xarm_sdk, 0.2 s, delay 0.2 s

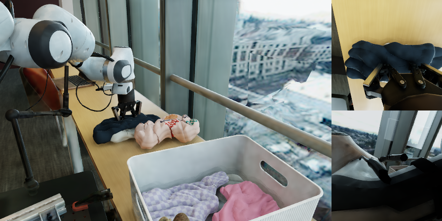R 524 583 35, 3 2 -100, 97 23 3, 52. Camera 295 -420 527, 35 85 -39, 92 -38 0
arm.set_servo_cartesian([523.7, 582.8, 35.3, 178.3, -0.5, 103.2])
arm.set_gripper_position(505)

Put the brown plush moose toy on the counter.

arm.set_servo_cartesian([525.6, 544.1, 164.2, 178.7, -0.8, 105.0])
arm.set_gripper_position(735)
